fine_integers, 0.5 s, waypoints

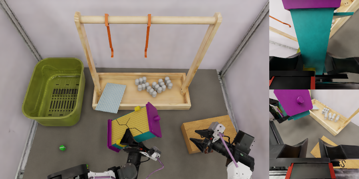R 263 -281 200, 61 75 -26, 77 -63 -1, 42. L 275 0 175, 98 -20 2, -10 -56 -82, 64. Camera 4 -2 1050, 50 0 -86, 1 -100 1
26294,-28109,19993,-19446,-9118,-14837,4240,27456,4,17522,-15745,10416,-17947,6390

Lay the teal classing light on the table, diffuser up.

26281,-28096,19998,-19456,-9145,-14835,4372,25015,-26,12066,-12566,14359,-13287,2252
